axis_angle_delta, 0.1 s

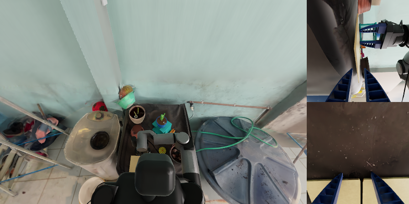R 288 63 10, 3 3 -100, 1 -100 -3, 54. L 102 131 3, 90 -44 -1, -1 -3 100, 21. Camera -51 -15 1063, 67 0 -75, 2 -100 1

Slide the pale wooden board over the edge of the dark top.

right position: -0.7 0.0 -0.1; rotation: 0.07 0.83 -0.55 0.1; gripper: 5.5
left rotation: 0.73 0.65 0.19 0.1; gripper: 2.0
